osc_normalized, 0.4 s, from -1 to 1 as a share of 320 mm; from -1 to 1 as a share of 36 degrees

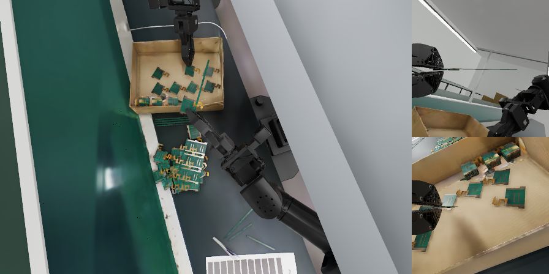R 290 -315 76, 17 56 -81, -57 -62 -54, 3. L 347 -72 228, 45 -87 21, -24 -34 -91, 3. Camera 356 117 766, -6 -19 -98, -95 30 0

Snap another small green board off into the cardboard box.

[0.002, -0.003, -0.035, 0.002, 0.002, -0.004, 1.00, 0.000, 0.000, 0.000, 0.000, 0.000, 0.000, 1.00]
